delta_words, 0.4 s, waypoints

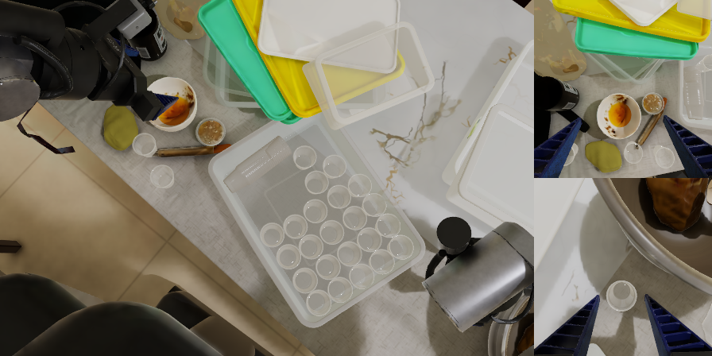R 342 757 -6, 42 91 -4, -7 -1 -100, 59. L -179 643 317, 44 82 36, 64 -1 -77, 103. Camera 821, 0 97 23, 100 0 0

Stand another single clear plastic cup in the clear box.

R down 26 away 1 tipaway 0 open 1
